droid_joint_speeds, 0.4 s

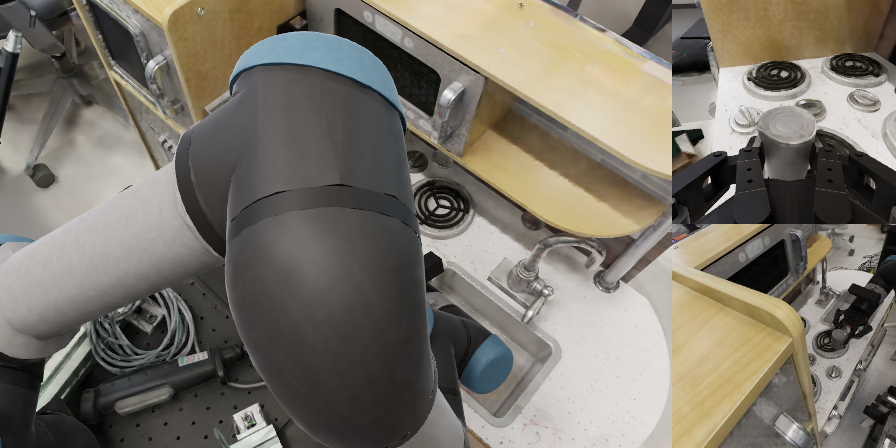R joints -220 -36 109 -120 -40 -141, 531 -25 58, 16 87 -47, 98 -18 0, 34. Camera 202 -289 921, 34 36 -87, 72 -69 0

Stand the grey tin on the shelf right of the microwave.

[-0.04, -0.59, 0.21, -0.07, 0.02, 0.62, 0.99]
